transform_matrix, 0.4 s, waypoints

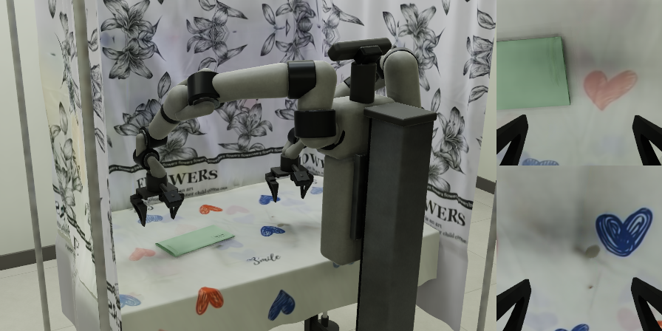R 341 -59 102, 1 0 -100, 26 97 0, 89. L 396 360 109, 3 0 -100, -2 100 0, 89. Camera -1131 1080 824, 79 -53 -32, -56 -83 0
right matrix: -0.967 0.255 0.010 0.341 0.255 0.967 -0.001 -0.059 -0.010 0.001 -1.000 0.102; gripper: 0.089
left matrix: -1.000 -0.017 0.025 0.396 -0.017 1.000 0.002 0.360 -0.025 0.002 -1.000 0.109; gripper: 0.089

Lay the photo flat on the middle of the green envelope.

right matrix: -0.967 0.253 0.011 0.341 0.253 0.967 0.001 -0.058 -0.010 0.004 -1.000 0.102; gripper: 0.090
left matrix: -0.987 -0.159 0.011 0.391 -0.158 0.987 0.011 0.419 -0.013 0.009 -1.000 0.112; gripper: 0.090
